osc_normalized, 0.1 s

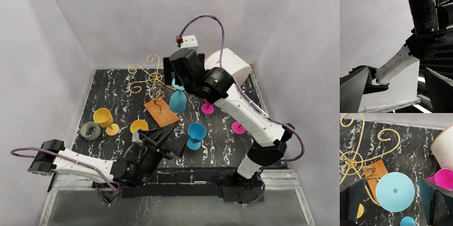R 336 -23 381, 90 14 -41, 15 -99 -2, 88. L 86 -3 377, 81 -52 27, 2 48 88, 88. Camera -125 10 852, 51 2 -86, 0 -100 -3

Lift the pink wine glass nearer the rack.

[0.058, -0.091, -0.020, 0.057, 0.034, -0.037, -1.00, 0.000, 0.000, 0.000, 0.000, 0.000, 0.000, -1.00]
